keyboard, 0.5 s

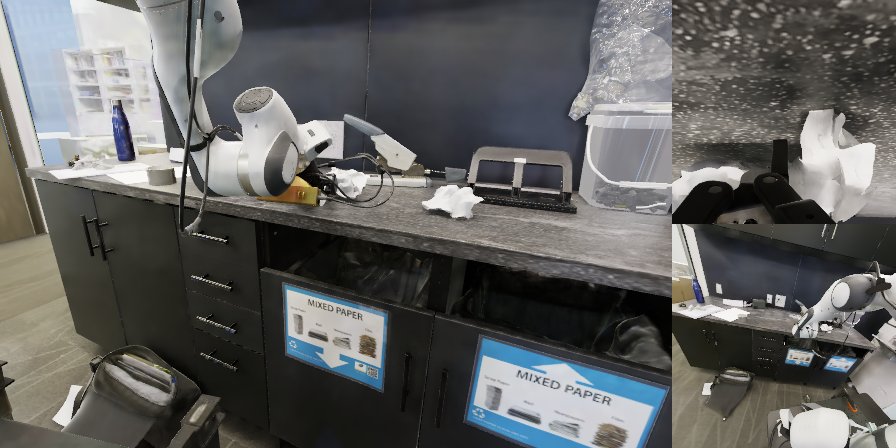R -42 202 822, 27 65 71, -94 1 35, 60. Camera 223, 0 32 95, 100 -1 0

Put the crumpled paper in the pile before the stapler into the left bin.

> a2 r4 s4 x41
